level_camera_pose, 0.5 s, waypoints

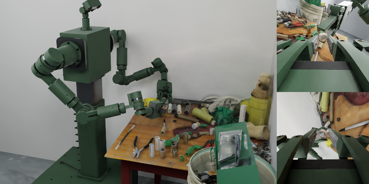R 161 736 1746, 44 27 85, -26 95 -17, 39. L 160 738 1773, -5 37 -93, -96 -27 -6, 26. Camera 871, 0 34 94, 100 0 0
R540684687544527585474595483039 L540684693495537407404473494026

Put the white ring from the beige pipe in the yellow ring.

R540683684544527585474595483041 L539685701497540408405470490019
